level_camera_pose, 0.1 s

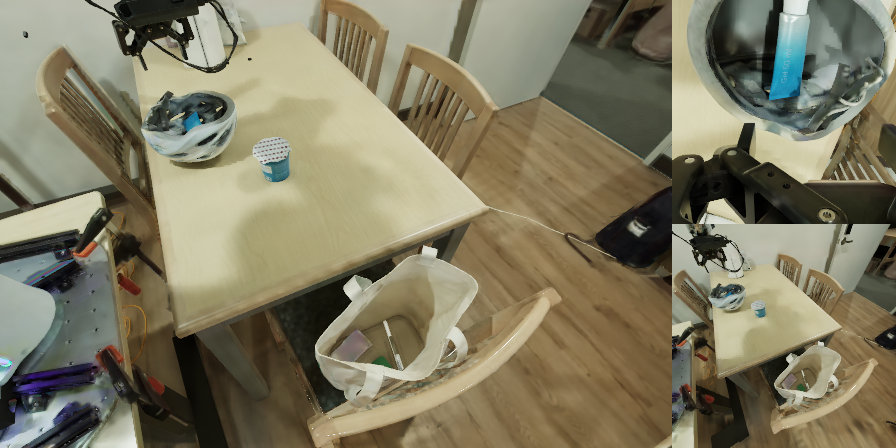R -393 356 766, -12 98 16, -81 0 -58, 88. Camera 605, 0 78 63, 100 -1 0
R402589442488598516419500442088

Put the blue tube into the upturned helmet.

done
